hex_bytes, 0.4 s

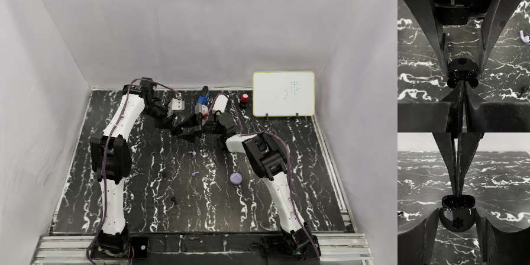R -76 862 559, -99 -12 -1, -1 -2 100, 49. L -101 841 557, 72 70 -1, 1 -3 -100, 0. Camera 975, 0 84 54, 100 0 0

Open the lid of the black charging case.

8008008008008008009357F38088007F17FB804FFF
